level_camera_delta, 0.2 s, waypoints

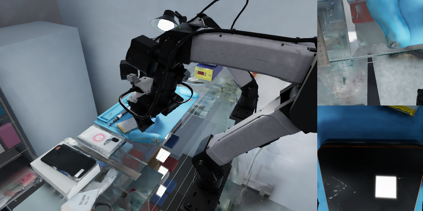R -42 488 683, 2 100 0, -82 1 57, 87. L -15 349 429, -22 95 20, 67 0 74, 93. Camera 514, 0 57 82, 100 0 0

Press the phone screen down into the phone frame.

R505480504500499501501 L500500500500500500501
